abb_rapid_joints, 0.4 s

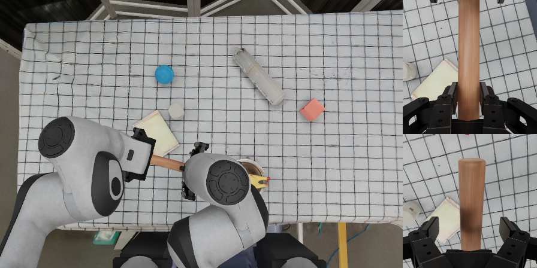R joints 18 -9 25 -146 20 147 86, 350 90 212, 5 22 -97, -97 25 0, 70. L joints -5 -19 6 -153 -17 128 71, 377 207 213, -7 -26 -96, -97 24 1, 25. Camera 359 60 1004, 10 0 -99, 1 -100 0
T_ROB_R: MoveAbsJ [17.9,-8.8,25.3,-145.8,20.0,147.1,86.4], vmax, fine, tool0;
T_ROB_R: g_MoveTo 70.4;
T_ROB_L: MoveAbsJ [-5.3,-18.9,6.0,-152.7,-16.8,128.3,70.6], vmax, fine, tool0;
T_ROB_L: g_MoveTo 24.7;

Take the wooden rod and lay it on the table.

T_ROB_R: MoveAbsJ [18.0,-9.3,25.2,-146.1,20.0,146.9,86.2], vmax, fine, tool0;
T_ROB_R: g_MoveTo 70.0;
T_ROB_L: MoveAbsJ [-5.3,-18.8,5.9,-152.6,-17.0,128.3,70.6], vmax, fine, tool0;
T_ROB_L: g_MoveTo 0.2;
